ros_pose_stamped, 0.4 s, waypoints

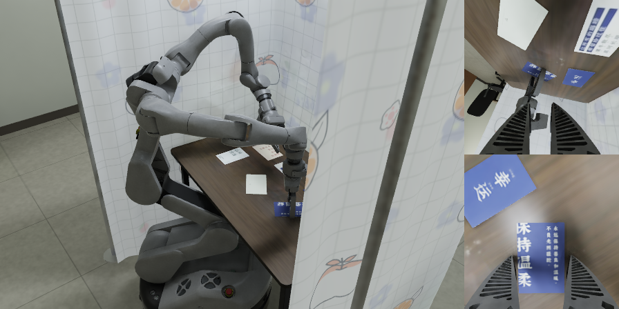R 538 -91 15, 2 0 -100, 7 -100 0, 103. L 487 96 181, 35 -78 -53, 81 53 -24, 39. Camera 433 -1490 1227, -9 82 -56, 99 10 0
right_pose: {position: {x: 0.5382, y: -0.0913, z: 0.0152}, orientation: {x: 0.999, y: 0.036, z: 0.010, w: 0.002}}
right_gripper: {position: 0.1025}
left_pose: {position: {x: 0.4870, y: 0.0957, z: 0.1808}, orientation: {x: 0.366, y: 0.793, z: -0.319, w: 0.367}}
left_gripper: {position: 0.0388}

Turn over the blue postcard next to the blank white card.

right_pose: {position: {x: 0.5360, y: -0.0907, z: 0.0138}, orientation: {x: 0.999, y: 0.038, z: 0.008, w: 0.001}}
right_gripper: {position: 0.1037}
left_pose: {position: {x: 0.4869, y: 0.0959, z: 0.1809}, orientation: {x: 0.365, y: 0.793, z: -0.319, w: 0.368}}
left_gripper: {position: 0.0391}
